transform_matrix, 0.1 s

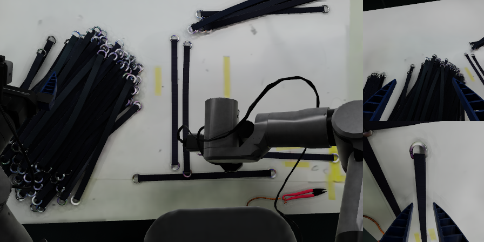R 275 -137 23, -2 -19 -98, 99 -12 0, 36. L 431 321 250, 78 -22 -59, -25 -97 2, 102. Camera 144 8 1172, 18 -1 -98, -4 -100 0
right matrix: 0.117 0.993 -0.018 0.275 0.975 -0.118 -0.189 -0.137 -0.190 0.004 -0.982 0.023; gripper: 0.036
left matrix: 0.575 -0.252 0.779 0.431 -0.129 -0.968 -0.217 0.321 0.808 0.024 -0.588 0.250; gripper: 0.102

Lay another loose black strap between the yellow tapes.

right matrix: 0.115 0.993 -0.017 0.274 0.975 -0.116 -0.187 -0.137 -0.188 0.005 -0.982 0.022
